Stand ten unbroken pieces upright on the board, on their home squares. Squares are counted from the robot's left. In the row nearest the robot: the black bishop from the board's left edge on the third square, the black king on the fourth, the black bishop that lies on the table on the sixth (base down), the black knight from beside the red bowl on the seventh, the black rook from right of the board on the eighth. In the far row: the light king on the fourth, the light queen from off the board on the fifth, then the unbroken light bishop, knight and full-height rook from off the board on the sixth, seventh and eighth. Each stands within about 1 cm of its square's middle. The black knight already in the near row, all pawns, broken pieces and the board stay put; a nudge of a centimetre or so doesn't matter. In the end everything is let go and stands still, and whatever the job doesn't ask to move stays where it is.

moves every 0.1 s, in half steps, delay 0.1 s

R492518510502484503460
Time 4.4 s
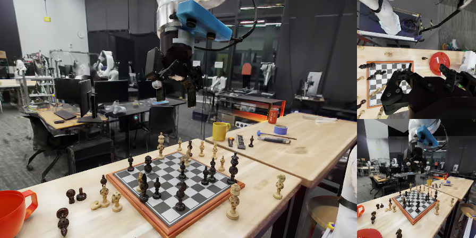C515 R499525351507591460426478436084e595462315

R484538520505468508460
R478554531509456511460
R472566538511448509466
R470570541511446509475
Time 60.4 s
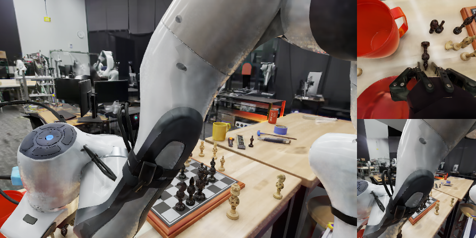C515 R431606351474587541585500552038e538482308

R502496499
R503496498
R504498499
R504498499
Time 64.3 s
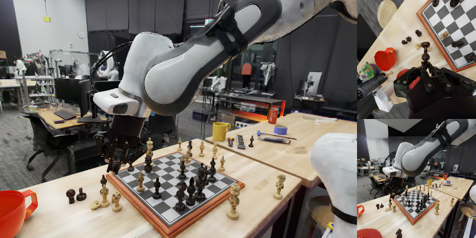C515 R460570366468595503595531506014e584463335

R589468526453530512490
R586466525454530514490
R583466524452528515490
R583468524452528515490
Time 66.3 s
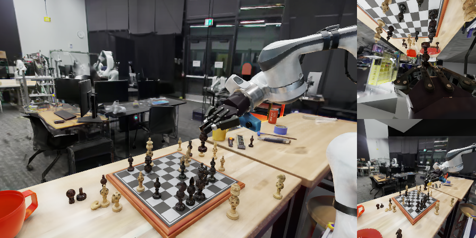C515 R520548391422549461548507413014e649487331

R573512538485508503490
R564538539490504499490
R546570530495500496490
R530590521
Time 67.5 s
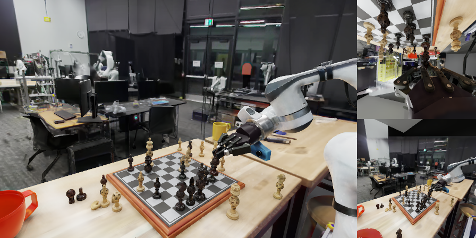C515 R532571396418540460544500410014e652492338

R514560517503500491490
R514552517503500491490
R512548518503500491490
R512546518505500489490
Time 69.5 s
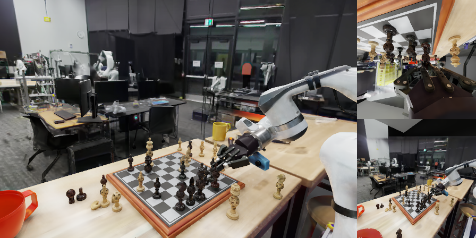C515 R533583398420545461544499410014e649490344

R499494498
R499494498
R499494498
R499494498
R499494498
R499500498
R499506498
R499506498
R499506498
R496506498
R496506498
R493504497501500502514
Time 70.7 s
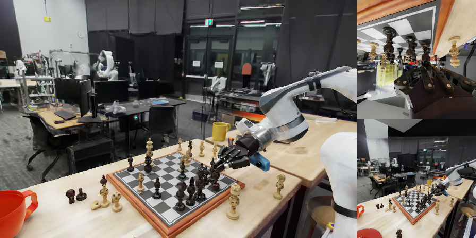C515 R534584398420545461543499410014e649491344

R493504497501500502512
R493504497501500502512
R493504497501500502505
R494504499
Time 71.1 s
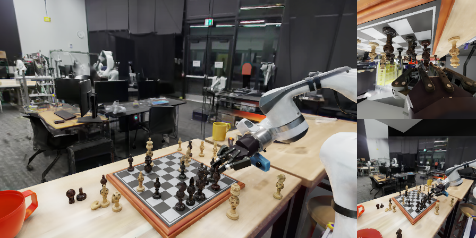C515 R534584398419544461544500410026e649491344

R496504501
R498504501
R498502501
hold
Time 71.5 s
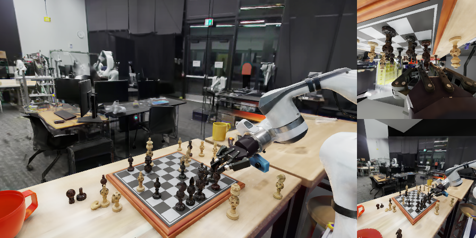C515 R533584398419544461544500410026e649491345

hold
hold
R502458499
R502416499
R499390496
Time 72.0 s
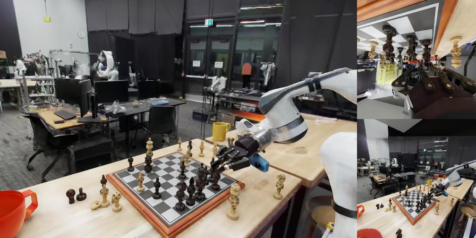C515 R533583398419544461544501410026e650491344

R502382489497500495500
R492400469500500488520
R477418450503498483520
R463450429506496477518
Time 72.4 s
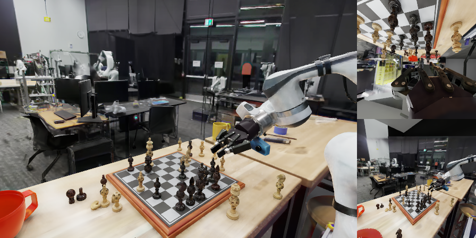C515 R531568398421548463544504411032e650488335

R453476414508494473509
R449502411511496469500
R448518414512498468500
R453528418514498467500
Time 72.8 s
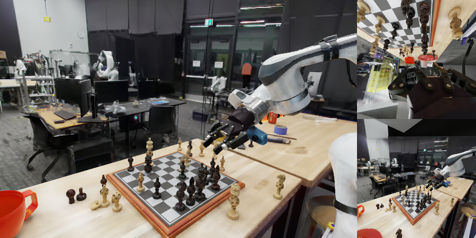C515 R523562386428559463549505413046e647485328

R456534422515498464500
R459538424516498463500
R459540427518500462500
R458540429518500462500
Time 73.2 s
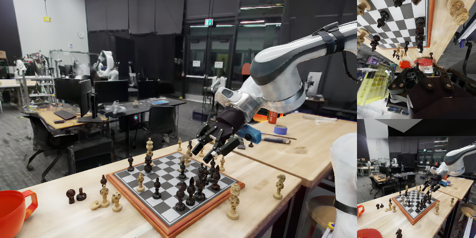C515 R513564372439572467553506416046e643480325

R458542432518498462500
R457540435518498462500
R457540438516498463500
R457538442516500466500
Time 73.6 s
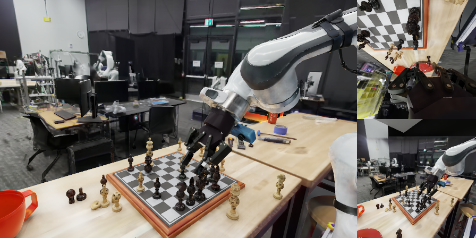C515 R506567361451583473557506418046e637476324

R459538448514500467500
R460534454513500470500
R461530459513500470500
R461528463513502472500
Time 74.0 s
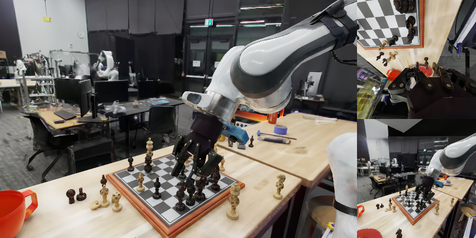C515 R502570352461589477559506420046e630472324

R464528466513502472500
R465528468511502473500
R466526470510502475500
R467526472508502476500
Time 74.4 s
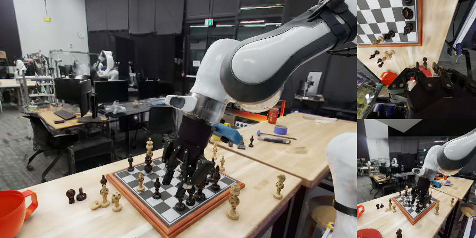C515 R496571345470594483562506421046e621468324

R470524472509502477500
R472524473509502477500
R475524473508502476500
R477524472508502476500
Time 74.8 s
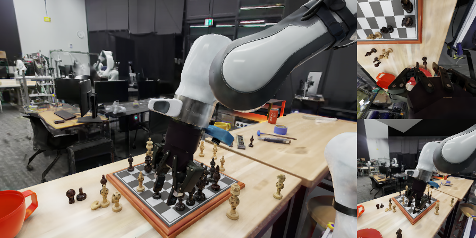C515 R492573341476596488563506423046e614465323

R477524472506504477500
R477524472506504477500
R479524471506504477500
R479524471507502474500
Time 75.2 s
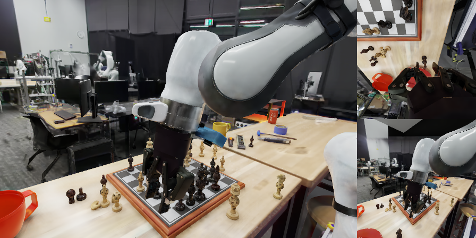C515 R489574337480598491564506423046e609464323

R477524469507502474500
R477524469508502476500
R477526469508504476500
R486524478506504480500
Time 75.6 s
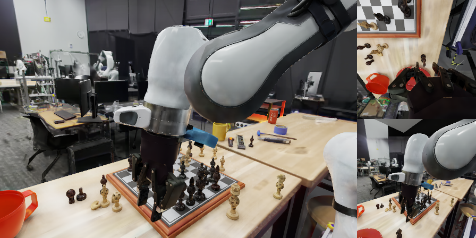C515 R485575332488599495566504425046e602462322

R487524480504504481500
R489524483504504481500
R489522483504504481500
R493520486503506483500
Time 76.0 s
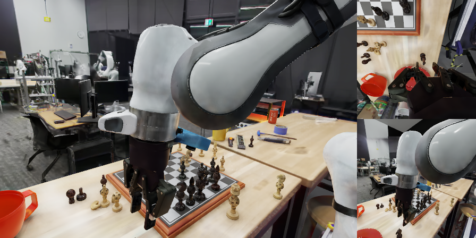C515 R483576330491600497567504426046e597462322

R494522487503506483500
R496524486503506483500
R496526486503504483500
R495526484505504485500
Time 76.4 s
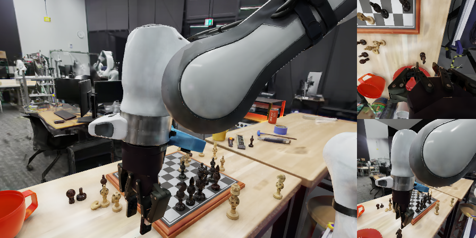C515 R482577328494600498567503426046e594462322

R498522489503504486500
R500520493501506487500
R502516496501506487500
R503514498501506487500
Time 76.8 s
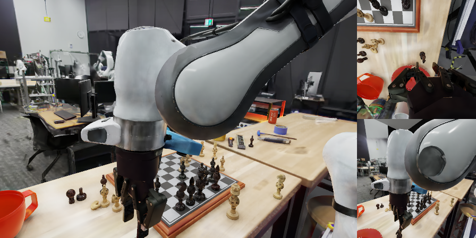C515 R481578327495600499568503426046e591462322

R505514497502506489500
R505514497502506489500
R503514498501506490500
R502510499500504493500
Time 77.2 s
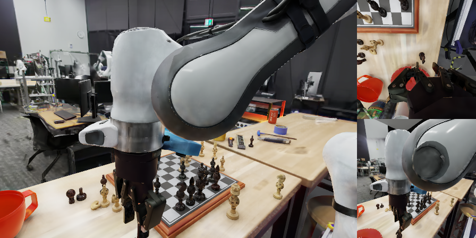C515 R481579326498600500566501425046e590462322

R499506503
hold
hold
R502496503
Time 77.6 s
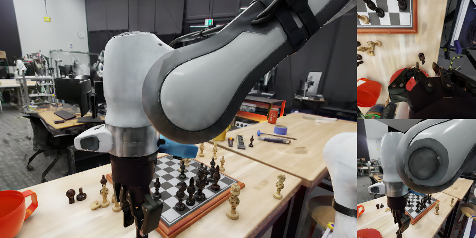C515 R481581326501600500565499424046e587462322

R504496502
R503496501
R503498501
R503498501
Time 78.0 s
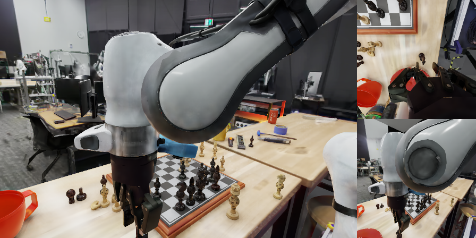C515 R481581326501600500565499424046e587462322

R503498501
R503498501
R500510500
R500524500
R500536500
R497544499
R493546500
R491538501
R491536501
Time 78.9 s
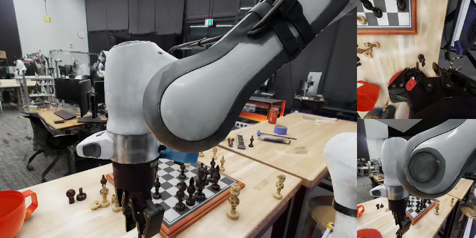C515 R482584326502600500565498424046e585462322

R491532501
R491534501
R491534501
R491536501
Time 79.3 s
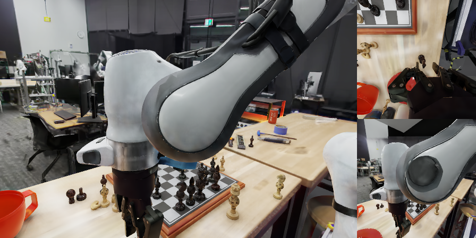C515 R482587326502600500565498424046e583462322

R491530501
R493524500
R493518500
R493514500
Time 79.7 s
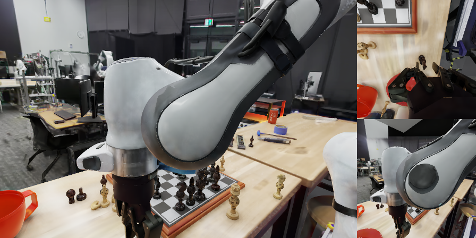C515 R482589326502600500565498424046e582462322

R493514500
R493514500
R494514502
R496510501
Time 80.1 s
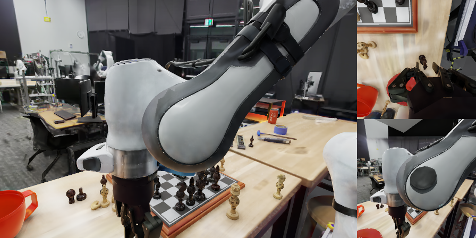C515 R481590326501600500565499424046e581462322

R498506501
hold
hold
hold
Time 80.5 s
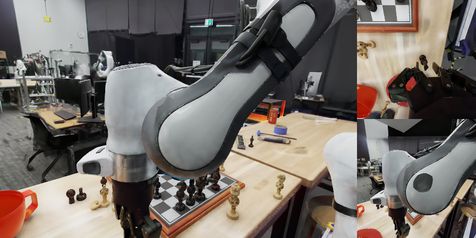C515 R481591326501600500565499424046e580462322

hold
R500498500500500500460
R500498500500500500460
R500498500500498500460
R499498498500498500466
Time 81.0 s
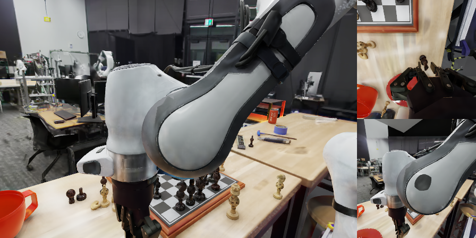C515 R481591327501600500565499424025e580462322

R499498498500500500475
R499498498500500500484
R499498498500500500489
R499498498500500500489
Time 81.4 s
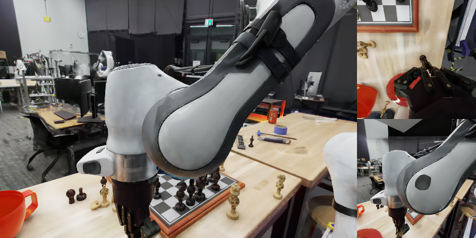C515 R481591326501600500566500425012e581462322

R499498498500500500489
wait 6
R501454502
R501410502
R504382499
R509368499
R518378505
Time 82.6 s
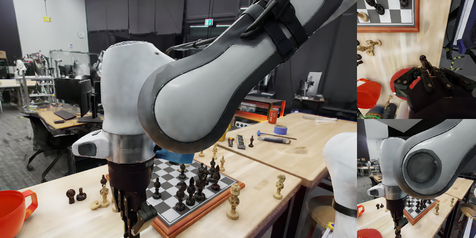C515 R479578327500600500566500424011e587462322

R525392512
R539412530
R549428545
R557448558
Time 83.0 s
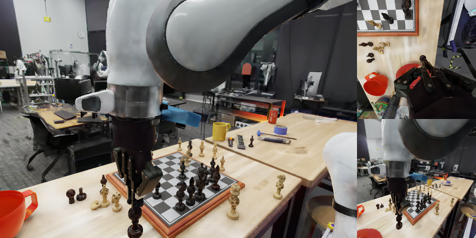C515 R482563330499600500565501424011e597462322

R566460567
R572474573
R576482575
R579488573
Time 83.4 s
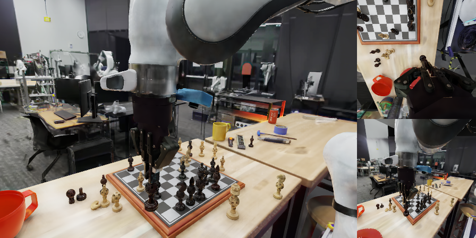C515 R488558339500600500565500424011e604463323

R579488573
R578488571e561516477
R578488571e558516476
R577488569
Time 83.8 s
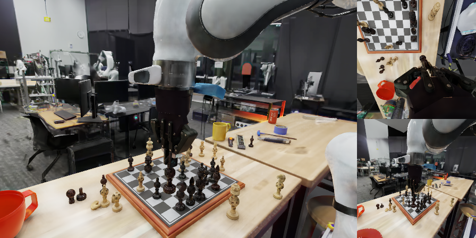C515 R498555353500600500565500424011e612465322

R577488569
R577488569
R576488568
R576488568
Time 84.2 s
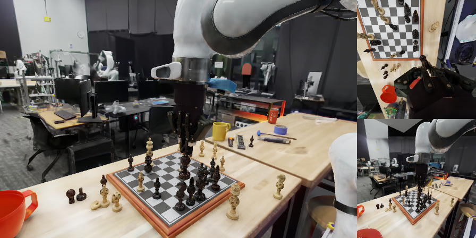C515 R507553363500600500565500424011e617466320

R573488567
R573488567
R573488567
R571488568
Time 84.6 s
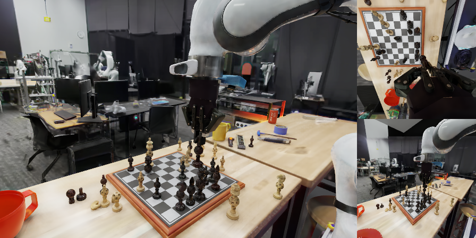C515 R517551376500600500565500424011e622468319

R570486566
R568484568
R567482569
R565480570
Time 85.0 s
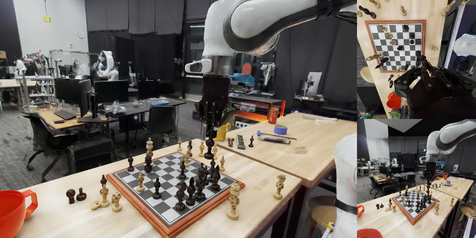C515 R526550385500600501565501424011e625469318

R566480571
R566490571
R563498571
R555526562
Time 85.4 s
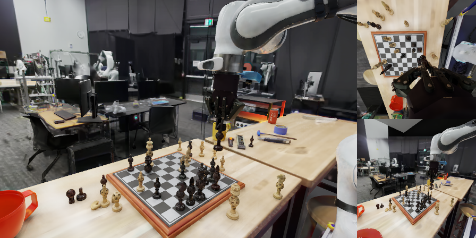C515 R535548396499600501564501424011e626470318

R547548553
R529574536
R513592523
R502604511
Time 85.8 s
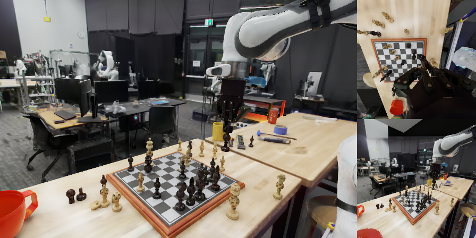C515 R542555404500600500564500423011e625469319

R499608503
R499606503
R501596502
R502578503
